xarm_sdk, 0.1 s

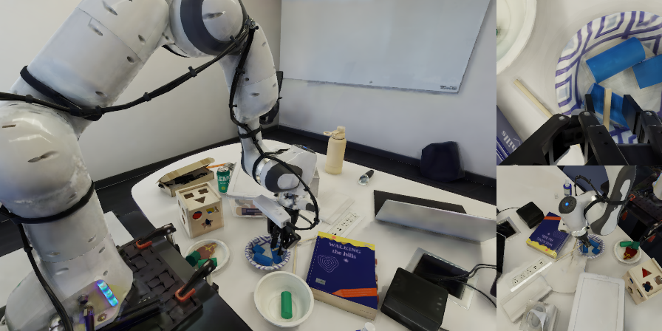R 465 -110 54, -26 6 -96, 21 98 0, 34. Camera -11 -472 650, 63 64 -44, 71 -71 -2
arm.set_servo_cartesian([464.9, -109.8, 53.5, 179.8, -15.3, 168.0])
arm.set_gripper_position(331)

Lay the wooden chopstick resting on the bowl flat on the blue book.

arm.set_servo_cartesian([468.6, -111.2, 52.7, 179.9, -13.9, 168.0])
arm.set_gripper_position(332)
